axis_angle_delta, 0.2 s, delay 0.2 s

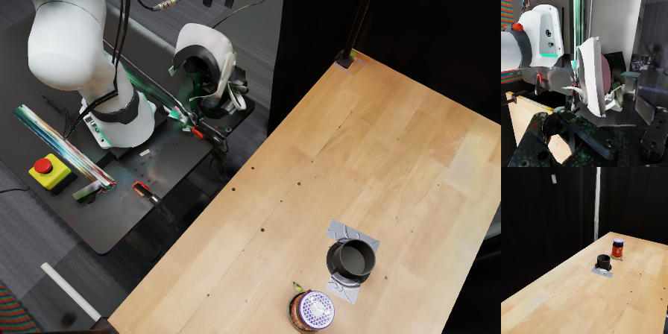R 26 344 228, 4 -54 -84, -6 84 -54, 88. Camera 581 -147 785, -30 33 -90, 74 67 0

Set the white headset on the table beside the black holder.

position: -0.5 -1.7 -2.1; rotation: 0.00 -0.02 1.00 5.3
